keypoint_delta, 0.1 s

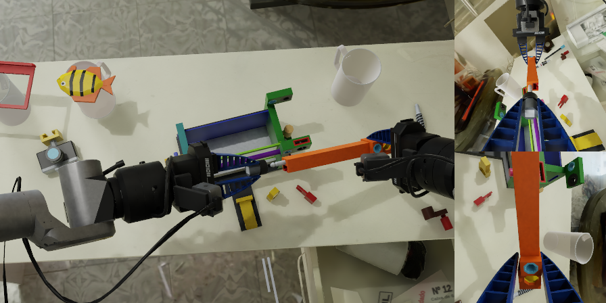R 274 971 291, -37 83 41, -9 -47 88, 31. L 40 901 230, 93 28 26, 9 49 -87, 20. Camera 1125, 0 96 28, 100 0 0

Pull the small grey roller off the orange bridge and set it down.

R500500500498491517502510483 L497500501498493513501507488
